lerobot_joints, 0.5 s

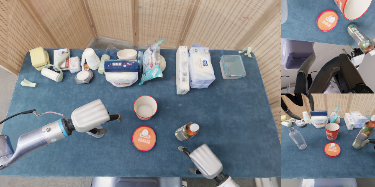R joints -32 -90 58 -102 -13 -40 -134, 225 -210 103, -11 63 -76, 83 48 27, 79, tips -33 74 137, -35 146 137, -34 79 81, -47 80 67, -56 85 47. L joints -48 -50 -8 -106 109 55 -13, 330 87 251, -34 -57 -75, 51 -78 36, 56, tips 26 85 127, 41 137 136, 33 86 75, 49 85 63, 61 85 46. Camera 231 -14 828, 36 0 -93, 3 -100 1
{"right_j1.pos": -31.6, "right_j2.pos": -90.2, "right_j3.pos": 58.3, "right_j4.pos": -102.0, "right_j5.pos": -13.2, "right_j6.pos": -40.2, "right_j7.pos": -133.7, "right_grip.pos": 76, "right_thumb_x.pos": -32.8, "right_thumb_y.pos": 73.8, "right_thumb_z.pos": 137.5, "right_index_x.pos": -34.9, "right_index_y.pos": 146.2, "right_index_z.pos": 136.5, "right_middle_x.pos": -34.5, "right_middle_y.pos": 78.7, "right_middle_z.pos": 80.7, "right_ring_x.pos": -46.7, "right_ring_y.pos": 80.2, "right_ring_z.pos": 67.3, "right_little_x.pos": -55.9, "right_little_y.pos": 85.0, "right_little_z.pos": 47.0, "left_j1.pos": -48.2, "left_j2.pos": -50.3, "left_j3.pos": -8.1, "left_j4.pos": -106.4, "left_j5.pos": 109.1, "left_j6.pos": 55.4, "left_j7.pos": -12.7, "left_grip.pos": 53, "left_thumb_x.pos": 25.8, "left_thumb_y.pos": 85.2, "left_thumb_z.pos": 127.3, "left_index_x.pos": 41.4, "left_index_y.pos": 137.5, "left_index_z.pos": 135.7, "left_middle_x.pos": 33.0, "left_middle_y.pos": 86.4, "left_middle_z.pos": 75.4, "left_ring_x.pos": 49.1, "left_ring_y.pos": 84.6, "left_ring_z.pos": 63.0, "left_little_x.pos": 60.7, "left_little_y.pos": 85.1, "left_little_z.pos": 46.0}

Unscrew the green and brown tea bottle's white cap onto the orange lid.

{"right_j1.pos": -24.8, "right_j2.pos": -93.1, "right_j3.pos": 60.4, "right_j4.pos": -84.3, "right_j5.pos": 7.9, "right_j6.pos": -39.0, "right_j7.pos": -108.6, "right_grip.pos": 82, "right_thumb_x.pos": -32.8, "right_thumb_y.pos": 73.9, "right_thumb_z.pos": 137.4, "right_index_x.pos": -34.9, "right_index_y.pos": 146.2, "right_index_z.pos": 136.5, "right_middle_x.pos": -34.5, "right_middle_y.pos": 78.7, "right_middle_z.pos": 80.7, "right_ring_x.pos": -46.7, "right_ring_y.pos": 80.2, "right_ring_z.pos": 67.3, "right_little_x.pos": -55.9, "right_little_y.pos": 85.0, "right_little_z.pos": 47.0, "left_j1.pos": -84.3, "left_j2.pos": -56.1, "left_j3.pos": -11.9, "left_j4.pos": -97.0, "left_j5.pos": 116.8, "left_j6.pos": 37.6, "left_j7.pos": -16.8, "left_grip.pos": 52, "left_thumb_x.pos": 25.8, "left_thumb_y.pos": 85.1, "left_thumb_z.pos": 127.3, "left_index_x.pos": 41.4, "left_index_y.pos": 137.5, "left_index_z.pos": 135.7, "left_middle_x.pos": 32.9, "left_middle_y.pos": 86.4, "left_middle_z.pos": 75.2, "left_ring_x.pos": 49.1, "left_ring_y.pos": 84.6, "left_ring_z.pos": 63.0, "left_little_x.pos": 60.7, "left_little_y.pos": 85.1, "left_little_z.pos": 46.0}
